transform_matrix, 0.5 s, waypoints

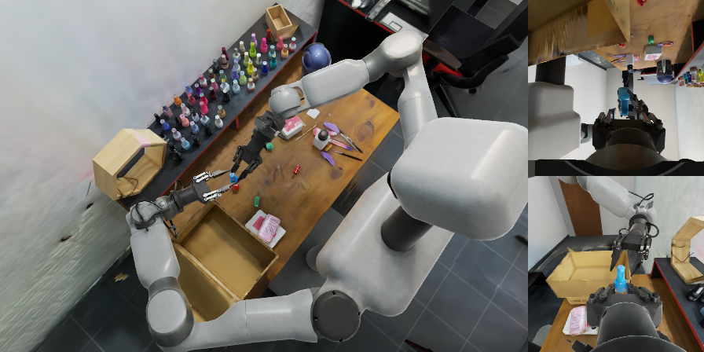R 436 76 294, -1 84 -55, 100 0 -2, 26. L 440 84 337, -38 -91 -18, 92 -38 0, 45. Camera 172 245 1330, 18 -22 -96, -77 -63 0
right matrix: 0.015 1.000 -0.006 0.436 0.548 -0.003 0.836 0.076 0.836 -0.016 -0.548 0.294; gripper: 0.026
left matrix: 0.064 0.924 -0.377 0.440 0.164 -0.383 -0.909 0.084 -0.984 -0.004 -0.176 0.337; gripper: 0.045

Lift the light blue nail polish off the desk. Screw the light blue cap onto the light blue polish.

right matrix: 0.144 0.989 0.028 0.451 0.498 -0.097 0.862 0.078 0.855 -0.110 -0.506 0.262; gripper: 0.013
left matrix: 0.064 0.923 -0.379 0.440 0.164 -0.384 -0.909 0.084 -0.984 -0.004 -0.176 0.336
